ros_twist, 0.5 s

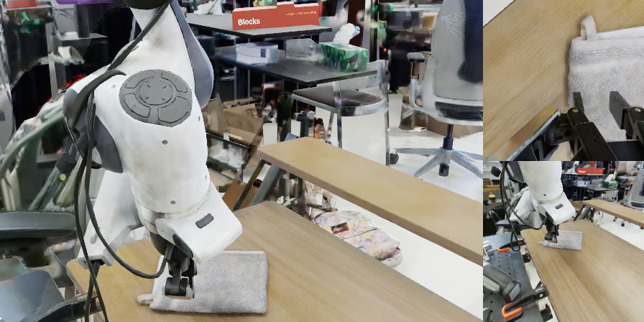R 476 97 55, 24 38 -89, 51 74 45, 33. Camera 208 -487 480, 49 80 -35, 85 -52 0

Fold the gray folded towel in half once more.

twist: {linear: {x: 0.000, y: 0.000, z: -0.003}, angular: {x: 0.00, y: 0.00, z: 0.00}}
gripper: {position: 0.034}
